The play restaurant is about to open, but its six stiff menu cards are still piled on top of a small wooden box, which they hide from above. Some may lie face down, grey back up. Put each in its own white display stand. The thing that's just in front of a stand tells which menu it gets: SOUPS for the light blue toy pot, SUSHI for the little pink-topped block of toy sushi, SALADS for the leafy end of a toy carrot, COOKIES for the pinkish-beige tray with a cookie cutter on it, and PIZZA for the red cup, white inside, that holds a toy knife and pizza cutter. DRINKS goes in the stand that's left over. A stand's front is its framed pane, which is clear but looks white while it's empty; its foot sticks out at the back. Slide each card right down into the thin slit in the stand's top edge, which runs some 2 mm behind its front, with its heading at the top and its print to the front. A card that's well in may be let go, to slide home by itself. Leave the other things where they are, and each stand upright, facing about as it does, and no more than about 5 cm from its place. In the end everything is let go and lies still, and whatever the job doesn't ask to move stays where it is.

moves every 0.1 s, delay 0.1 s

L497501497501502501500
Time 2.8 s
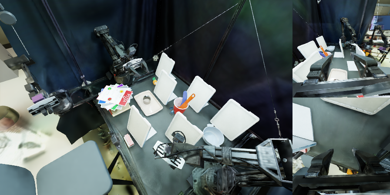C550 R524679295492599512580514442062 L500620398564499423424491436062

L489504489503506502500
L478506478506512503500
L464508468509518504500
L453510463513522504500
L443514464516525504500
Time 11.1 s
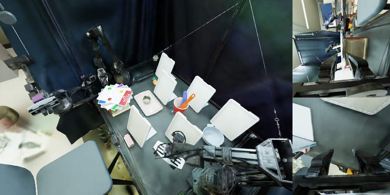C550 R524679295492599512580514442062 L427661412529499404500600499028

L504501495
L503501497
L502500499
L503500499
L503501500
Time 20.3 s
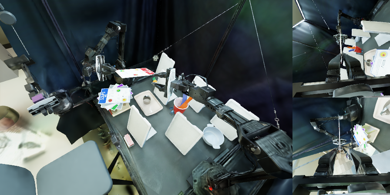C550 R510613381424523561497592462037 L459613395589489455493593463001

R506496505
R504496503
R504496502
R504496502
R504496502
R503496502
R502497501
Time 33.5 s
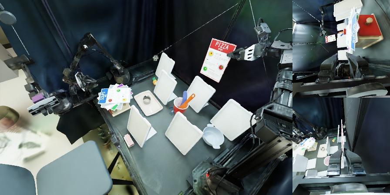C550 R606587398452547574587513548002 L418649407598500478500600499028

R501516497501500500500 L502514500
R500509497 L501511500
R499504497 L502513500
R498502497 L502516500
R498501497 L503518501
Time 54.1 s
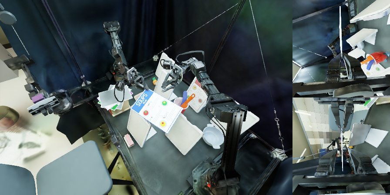C550 R519614359423527442512595528035 L505615358562514423512595527001

R467509471
R481504481
R495500492
R502499498
R504498499
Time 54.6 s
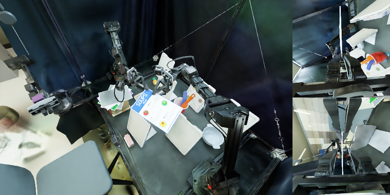C550 R509617351424527441512595528035 L505615358562514423512595527001

R504498499
R504499499
R503499500
R502499501
hold
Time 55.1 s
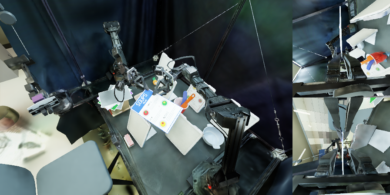C550 R509617351424527441512595528035 L505615358562514423512595527001

hold
hold
hold
hold
R500500500500500500465
R500500500500500500465
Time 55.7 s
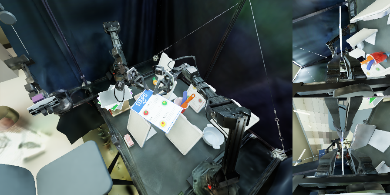C550 R509617351424527442512595529029 L505615358562514423512595527001

R500500500500500500479
hold
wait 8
L500500499500500500540
L500500500500499500540
L500500500500500500534
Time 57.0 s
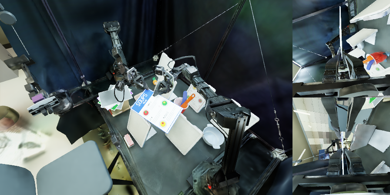C550 R509617351424528442512595529002 L505615358562514423512596527021

L499500499500500500515
hold
hold
hold
hold
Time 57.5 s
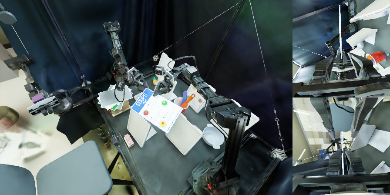C550 R509617351424528442512595529002 L505615358563514423512596527046

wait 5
L497499504500500500482
L493499508500500500482
L489497514500500500490
L486499519
L479501525
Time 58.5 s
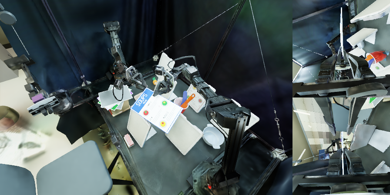C550 R509617351424528442512595529002 L503614360563513423513595527029

L474503529
L480505521500500502500
L477513513499500506500
L472520509499500509500
L464523507499501509500
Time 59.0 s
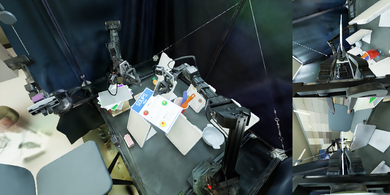C550 R509617351424528442512595529002 L492614369562514423508597524029

L463525504499501510500
L464526503498500511500
L467525502498499510500
L466525502498499508500
L465526503498499508500
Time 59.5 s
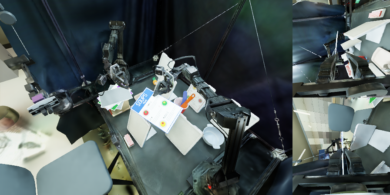C550 R509617351424528442512595529002 L475622369559520422493598519029

L466525504498499507500
L466523506499500505500
L466523509499500504500
L466522510499500504500
L466521512498500503500
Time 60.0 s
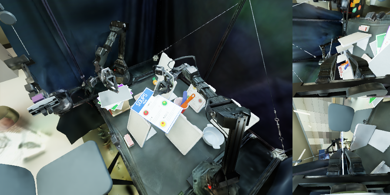C550 R509617351424528442512595529002 L460629370557522421483597515029

L466519513498500502500
L466519515498501500500
L466517517498502499500
L467516519497503498500
L468515520497503497500
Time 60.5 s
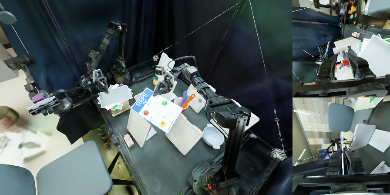C550 R509617351424528442512595529002 L443636376555521419479597511029

L469514521497504496500
L469512523496505495500
L470512524496506495500
L482508516497504496500
L485508517497504495500
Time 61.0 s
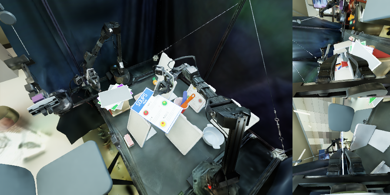C550 R509617351424527442512595529002 L428641385550514414483598507029

L484509521496505494500
L479510523496507493500
L484508520496506493500
L493508517497504493500
L498509514498504493500
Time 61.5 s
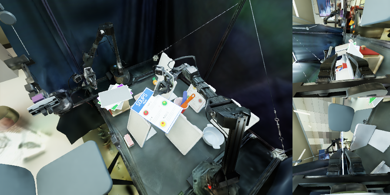C550 R509617351424527442512595529002 L419644393544507410490599502029

L500508513498503494500
L501507511499503495500
L502506509499502495500
L503505508499502496500
L503504507499502496500
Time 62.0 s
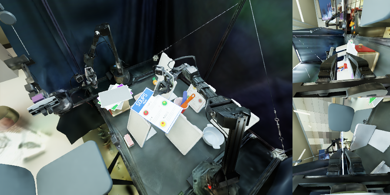C550 R509617351424527442512595529002 L416647398540503408495600501029

L502504507499502496500
L503504506498502496500
L504503504499501497500
L505501502
L506500501
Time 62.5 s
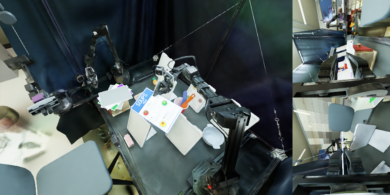C550 R509617351424527442512595529002 L415649401538501408498600501029

L506500500
L506500500
L506500500
L504500500
L503500500
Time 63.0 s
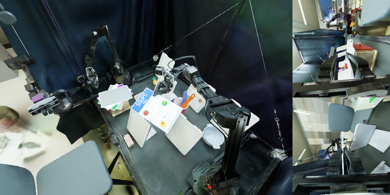C550 R509617351424527442512595529002 L416649401538501408500600501029

hold
hold
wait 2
R503500502500501500500
R511498507501503503500
R524496515502507506500
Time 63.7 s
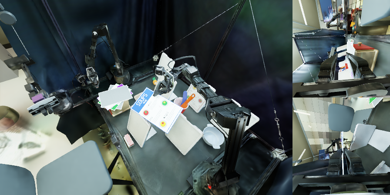C550 R510617351423527442512595529002 L417649401538500408500600500029

R538493524505511509500
R552490530507516512500
R564488533509519514500
R575486534511523516500
R585485531514525516500
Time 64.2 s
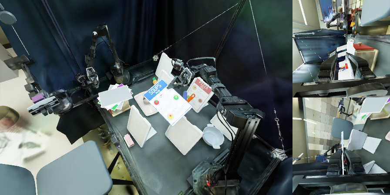C550 R530613363409518462503593537002 L417649401538500408500600500029

R594484526517528516500
R600484519519531515500
R605482510521533514500
R606483501522535511500
R605483492524535509500
